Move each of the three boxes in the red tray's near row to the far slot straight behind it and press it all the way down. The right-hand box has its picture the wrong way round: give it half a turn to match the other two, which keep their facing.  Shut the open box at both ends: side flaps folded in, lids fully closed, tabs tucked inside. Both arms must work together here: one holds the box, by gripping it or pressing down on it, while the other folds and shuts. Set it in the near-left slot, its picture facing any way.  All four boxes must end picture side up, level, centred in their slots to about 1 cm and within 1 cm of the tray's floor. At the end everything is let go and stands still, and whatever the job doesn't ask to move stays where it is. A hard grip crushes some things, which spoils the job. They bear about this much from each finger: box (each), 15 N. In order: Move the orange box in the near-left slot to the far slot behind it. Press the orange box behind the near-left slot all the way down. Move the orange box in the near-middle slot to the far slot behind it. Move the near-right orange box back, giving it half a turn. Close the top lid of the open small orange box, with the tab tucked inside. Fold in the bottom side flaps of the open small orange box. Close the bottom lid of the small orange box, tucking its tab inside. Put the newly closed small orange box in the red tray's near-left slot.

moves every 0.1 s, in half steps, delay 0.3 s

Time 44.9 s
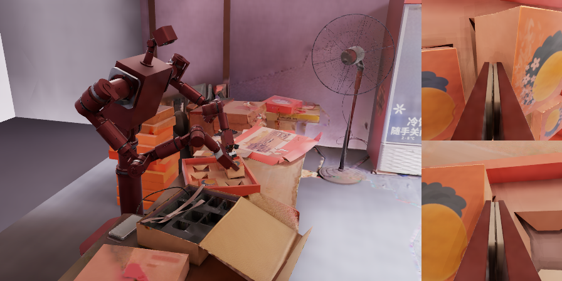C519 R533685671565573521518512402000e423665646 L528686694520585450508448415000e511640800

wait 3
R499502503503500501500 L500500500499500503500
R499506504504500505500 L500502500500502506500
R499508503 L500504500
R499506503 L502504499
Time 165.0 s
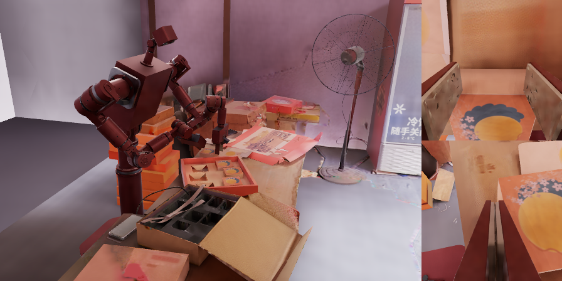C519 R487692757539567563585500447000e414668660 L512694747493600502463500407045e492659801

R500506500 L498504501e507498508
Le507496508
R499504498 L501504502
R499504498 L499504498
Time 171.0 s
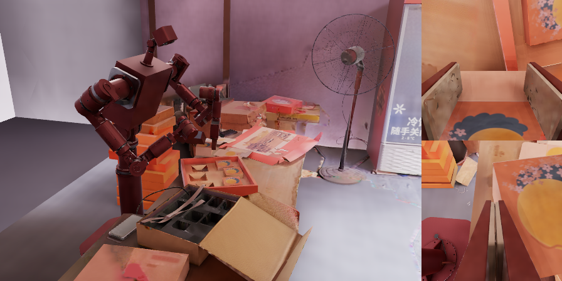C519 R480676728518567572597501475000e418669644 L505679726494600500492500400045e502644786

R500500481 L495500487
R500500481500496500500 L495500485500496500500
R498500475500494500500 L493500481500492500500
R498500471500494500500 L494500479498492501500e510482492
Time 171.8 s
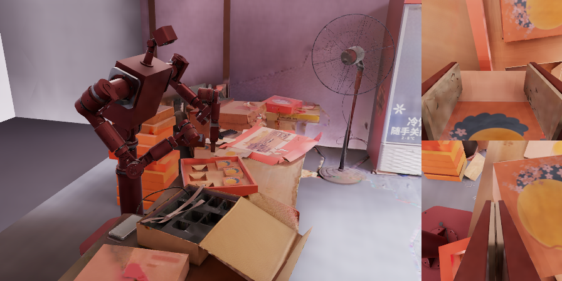C519 R479677717510567574599501486000e418669639 L503679718493600500503500400045e504640782

R498500475500494500500 L493500481500494500500e510482492
R498500471500492500500 L492500477500492500500e512476493
R498500471500492500500e500498500 L494498479500492500500
R498498471500494500500e499500504 L494498479498494501500
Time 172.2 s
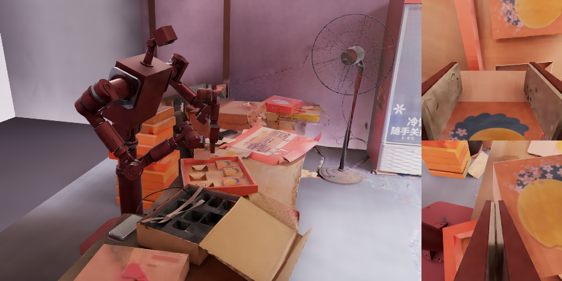C519 R477677713506567574600501490000e418669638 L502680715494600500507500400045e504637779

R500498483 L495500485
R499504485498498501500 L495504487498496501500
R500508481498496501500 L496508484e513484502
R501506480498496501500 L496508484496496501500e517480505
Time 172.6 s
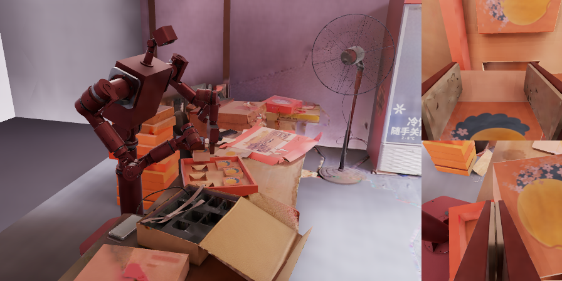C519 R477677707502567574600501496000e419668637 L501679711494600499513500401045e505634777

R502506482496498499500e503498508 L499506485496496501500
R500506483496498499500e500500513 L497506486496498501500
R499504485 L495506487496498501500
R501502491498498501500 L497504492
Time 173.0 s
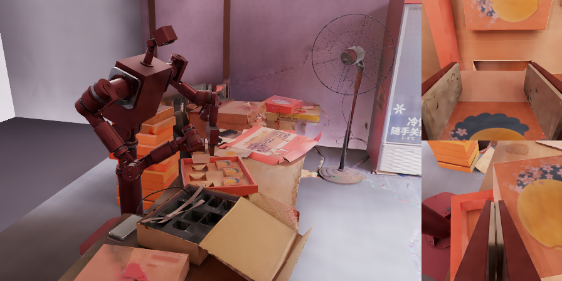C519 R477678703500568573600501499000e419668635 L501681708493600497516498401045e507632777

R503506497 L499506496497500499500e514488510
R501508497496500501500 L499510496496502499500e518488515
R501508497e500500517 L501510497494500502500
R503508497496500499500e499500520 L499510498
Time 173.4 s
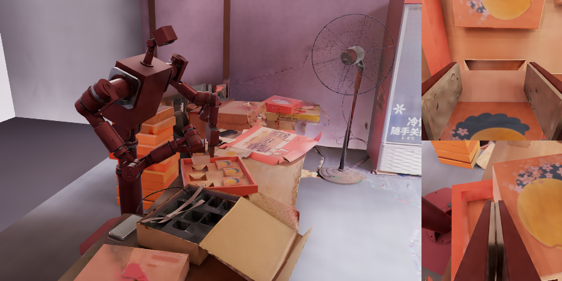C519 R476679701499570572600502500000e419668637 L501682706493600495517496402045e507632777

R502506499496500499500 L497508499496502501500
R502506499496500501500 L499506496
R501506497 L499508498496500501500e510492511
R501506497498502501500 L499508498e513490512
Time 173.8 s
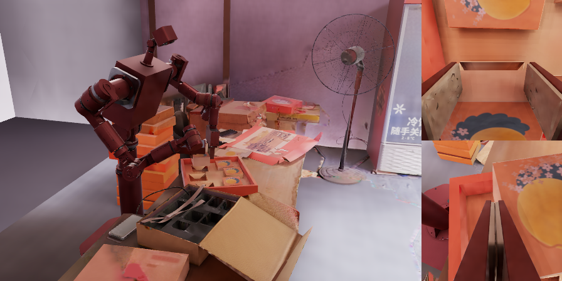C519 R476681700498572569600502500000e419668638 L501684705493599492518493402045e509631779

R502504499496502499500 L500506500
R502504499e499500515 L499504498497500499500
R502504499e498500518 L499504498
R502504499 L497504499496502501500
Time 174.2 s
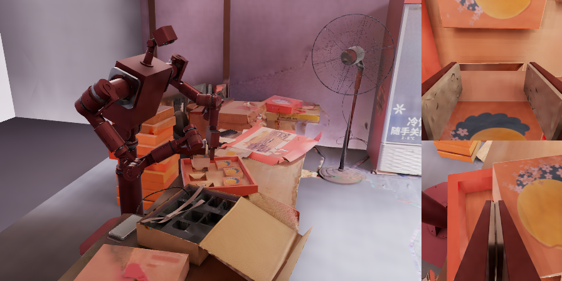C519 R477682700498573568600503500000e419668639 L501685705492599490518491402045e510631781

R501504497498500501500 L497504499
R501504497 L499506498e509492507
R502504499498500501500 L499504498498500501500e511490507
R502504499 L499504498
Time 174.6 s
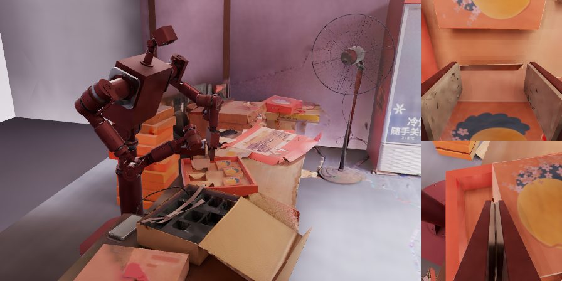C519 R476683700498574567600503500000e419668641 L501686705493599488518489402045e510631782

R502504499497500499500 L497504499498500501500
R501504497 L497504499
R501504497498500501500e500498513 L499506498496500501500
Re501498515 L499504498
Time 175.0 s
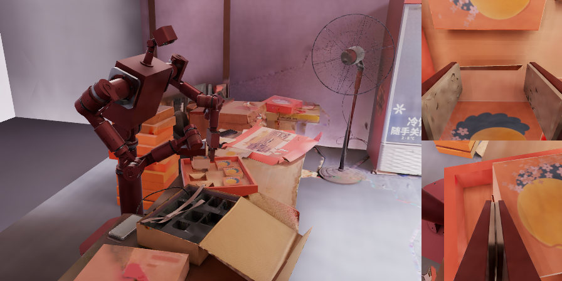C519 R477684700498575566600503500000e419668641 L501687704492599487518488402045e511631783

hold
hold
hold
R499502503499504498500 L496502499499504498500
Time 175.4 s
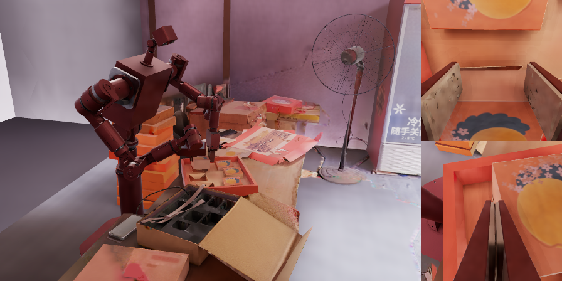C519 R477684699498576565600503500000e419668642 L501688704492599485518487403045e511632784

R495504504499506498500 L493504498499506498500
R497506503 L493506498
R500508500 L497506499
R504508499 L502506499
R506506500 L504506501
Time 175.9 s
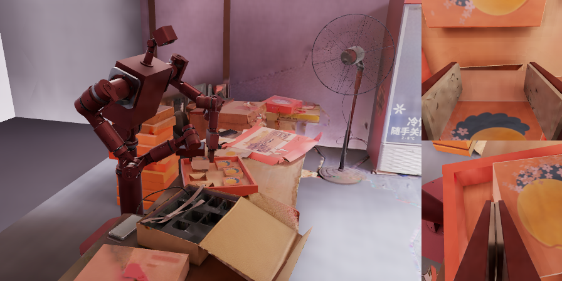C519 R476685700499576565600502498000e418668643 L500688704492599485515486402045e511632784

R504504505 L501504504e508492504
R500502506 L498502507e509492507
R500502506 L496502508
R498502507 L496502508
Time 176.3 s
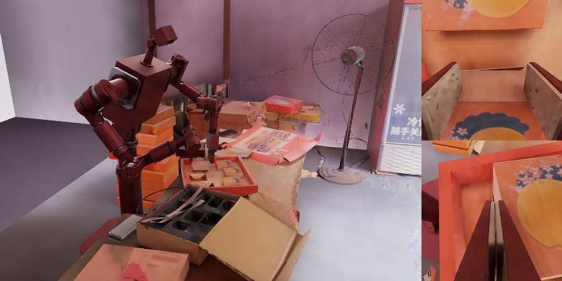C519 R476686700500576565600502498000e417669643 L501690704492599485515486402045e511632785

R499502504 L498502505
R501504502 L498504501
R502506499502500499500 L499504498504500499500
R501506497504500499500 L499504498506500498500
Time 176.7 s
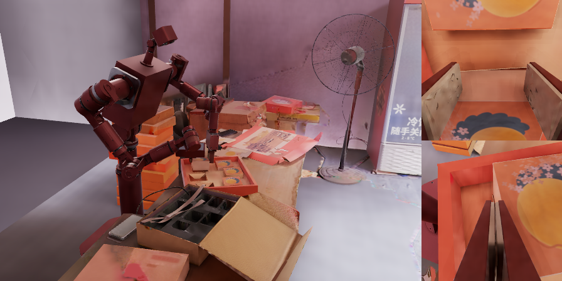C519 R476687702499576565600502498000e417669643 L501690705492599485515486402045e512632786

R501506497506502498500 L497504497506500500500
R501506497506502500500 L497504497
R501504497 L497504499504500501500e505484490
R501502497504500499500 Le506482492
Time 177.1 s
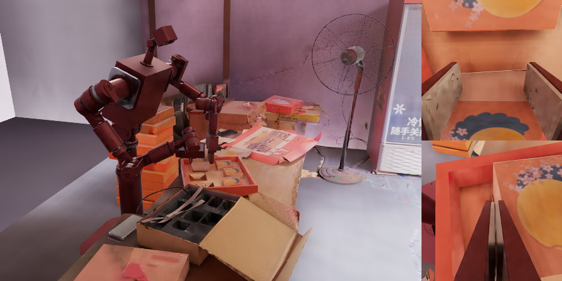C519 R476688702500575566600502498000e415669643 L501691705493599488515489402045e512631784

R501504497 L499502498504500499500
R501504497504500501500 L499502496
R501504497506500500500 L497502497504500501500
R501504497 L499502498506500500500
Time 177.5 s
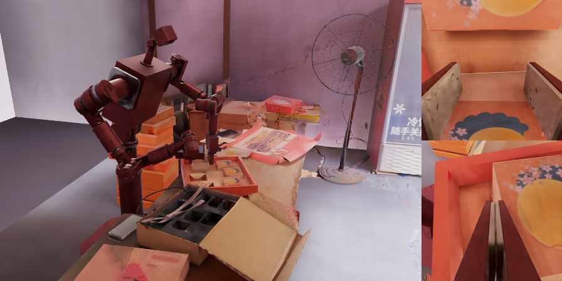C519 R476689701501573569600501498000e414670643 L500692705493599491515492401045e512629782

R499504498504502499500 L499502496
R501502497506500498500 L497502497504500499500
R501504497 L497502499504500501500
R501504496504500501500 L499502498504500501500e502482487
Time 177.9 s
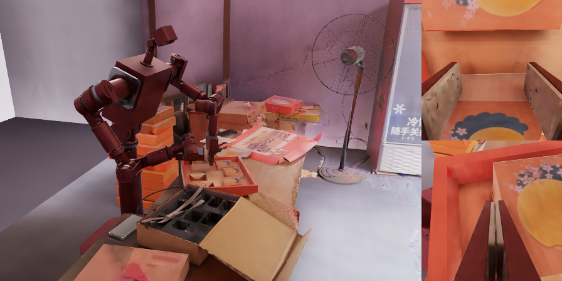C519 R476690701501570571600501498000e412671642 L500692705494600494515495401045e511627779

R501504497504502501500 L499502496504500501500e503480486
R501504497504502501500
hold
hold
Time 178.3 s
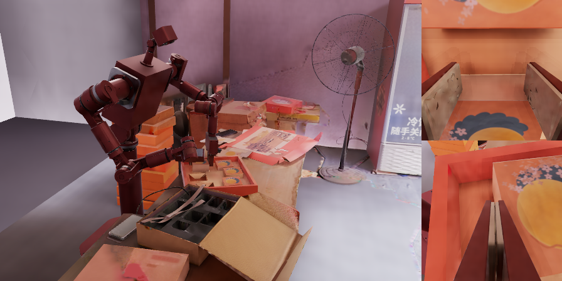C519 R476690701501568573600501498000e411671642 L500693704494600497515498401045e511626777

hold
hold
R500510500 L498512501
R500520500 L498522501
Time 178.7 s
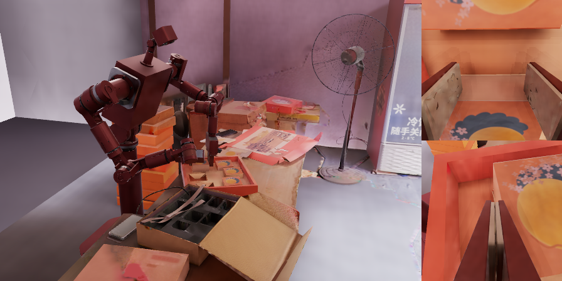C519 R476691700501567574600501498000e410671642 L500693704494600498514499401045e511625776

R502516499 L497516499
R502512499 L497512499
R500514500 L498514501
R498510501 L500510500
Le505488496
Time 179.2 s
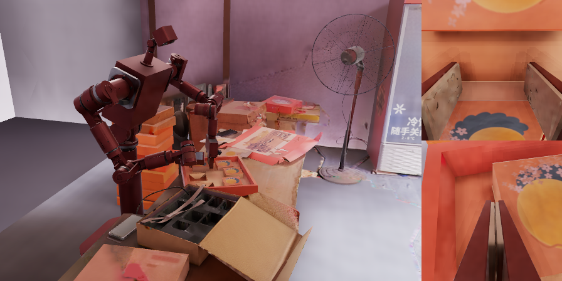C519 R476694700501567574600501497000e409672641 L500696704494600498515499401045e510626776

R496496499 L504496501e508482497
R492490496 L509488501
R490466497 L507466502
R489444498 L504444501
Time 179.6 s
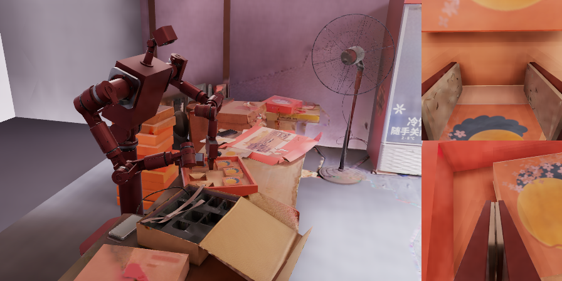C519 R475695700501567574600501498000e408672641 L500698704494600498515499401045e510625777

R493464498 L504462499
R498490501 L504490499
hold
hold
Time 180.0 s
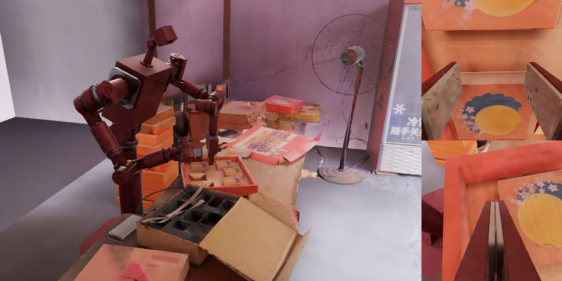C519 R474688699502567574600501497000e409672641 L501690704493600498514499401045e512621776

R503476490500500500540 L495472523502500499530
R506452481500500500540 L490444544502500499530
R509462484499500498540 L495456540499500498508
R508482493499500498534 L497478529
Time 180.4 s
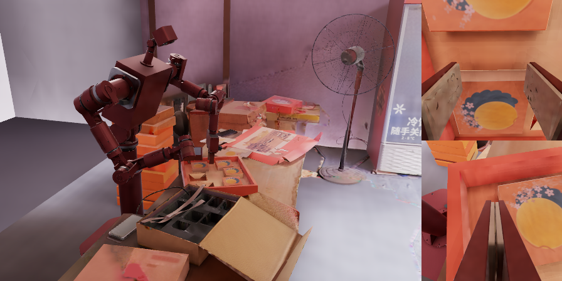C519 R474686699502567574600501497010e410671641 L500689705493600498514499401056e513620777

R505490496500500500519 L497486522
R504490494 L495486523
R504492494 L495486523
R505492496 L497486522
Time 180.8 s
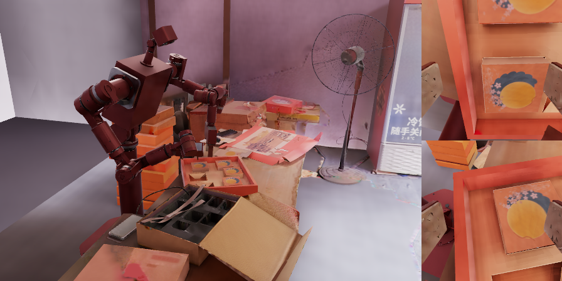C519 R475681696502567574600500497072e414670640 L499681712494600498514499401075e517619782

R505494496 L495488523
R505496496 L494488524
R505496496 L496488525
R505496496 L496490525
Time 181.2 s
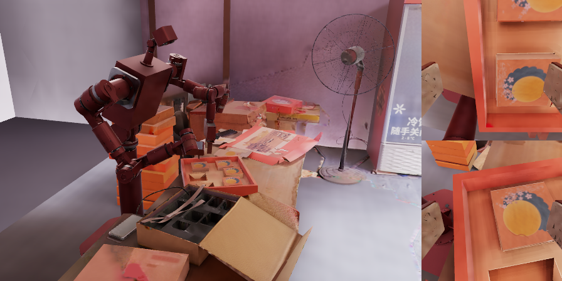C519 R476679695502567574600500497074e415669640 L498679717494600498514499401075e519619786

R507496495e506496511 L494490525
R505498496e504498511 L496492518
R504496499 L498490518
R504494499 L495488521
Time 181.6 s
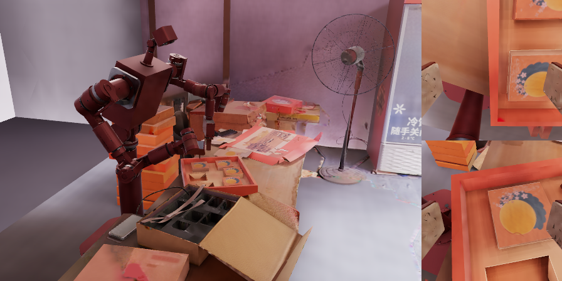C519 R477678695502567574600500497074e417669639 L496676722494600498514499401075e520619790

R505494496 L495488521
R505494496 L497490520
R503494497 L498490518
R503496497 L497490516
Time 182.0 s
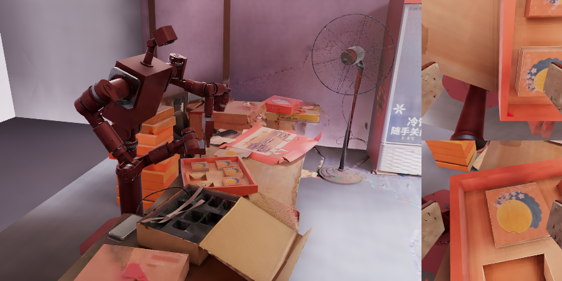C519 R478677694502567574600501497074e418668640 L495674726494600498514499401075e521619793

L497494510
R504490499 L497484516
R505480496 L495472527
R505470496 L498468518
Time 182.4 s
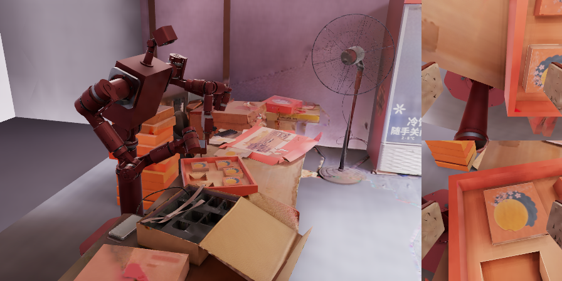C519 R479676693502567574600500497074e419667640 L494672729494600498514499401075e522618795

R502466499 L499466504
R501480502 L502480499e499498492
R501494502 L502494499e496508495
hold
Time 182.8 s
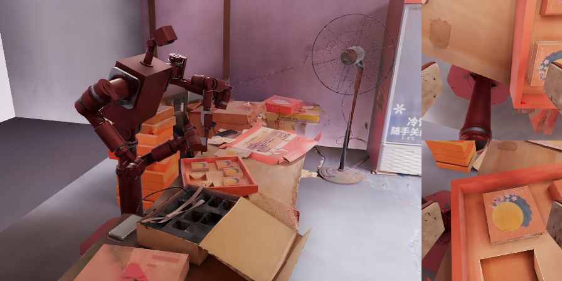C519 R480672693502567574600501496074e422666640 L493667733494600498514499401075e523617797

hold
hold
hold
hold
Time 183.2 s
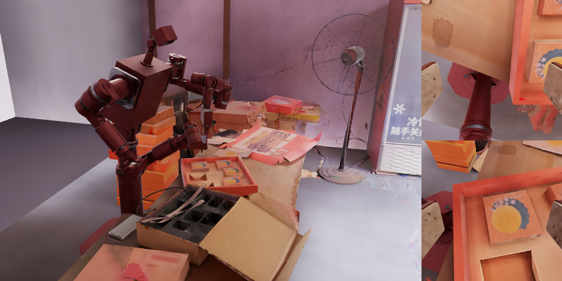C519 R480670693502567574600501497074e423665640 L493665733493600498514499401075e523616796

hold
hold
hold
hold
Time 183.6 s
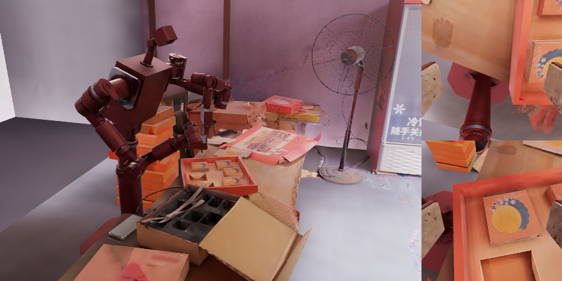C519 R480670693502567574600501497074e423665640 L493665733494600498514499401075e523616796

hold
hold
hold
hold
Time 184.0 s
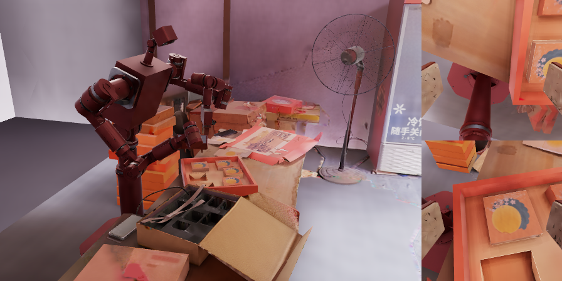C519 R480670693502567574600501497074e423665640 L493665733494600498514499401075e523616796

done
